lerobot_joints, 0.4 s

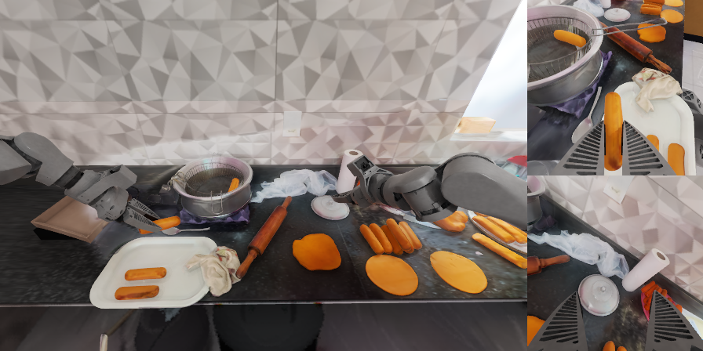R joints -27 -68 -24 -133 76 -62 -41, 629 -271 194, 82 -2 -57, 31 -82 47, 118. L joints -34 83 96 -87 -38 12 -66, 530 357 130, 19 -51 -84, -94 -35 0, 27. Base. Camera 51 26 620, 84 -1 -54, -1 -100 0
{"right_j1.pos": -26.6, "right_j2.pos": -67.9, "right_j3.pos": -24.0, "right_j4.pos": -133.1, "right_j5.pos": 76.1, "right_j6.pos": -62.2, "right_j7.pos": -40.5, "right_grip.pos": 99, "left_j1.pos": -34.4, "left_j2.pos": 83.4, "left_j3.pos": 96.5, "left_j4.pos": -86.9, "left_j5.pos": -38.3, "left_j6.pos": 12.3, "left_j7.pos": -66.1, "left_grip.pos": 23, "forward.pos": 0.0, "left.pos": 0.0, "turn_left.pos": 0.0}

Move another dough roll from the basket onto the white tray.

{"right_j1.pos": -26.6, "right_j2.pos": -67.9, "right_j3.pos": -24.0, "right_j4.pos": -133.1, "right_j5.pos": 76.1, "right_j6.pos": -62.2, "right_j7.pos": -40.5, "right_grip.pos": 100, "left_j1.pos": -27.9, "left_j2.pos": 78.8, "left_j3.pos": 98.6, "left_j4.pos": -71.1, "left_j5.pos": -35.6, "left_j6.pos": -11.7, "left_j7.pos": -73.6, "left_grip.pos": 22, "forward.pos": -0.1, "left.pos": 0.0, "turn_left.pos": 0.0}
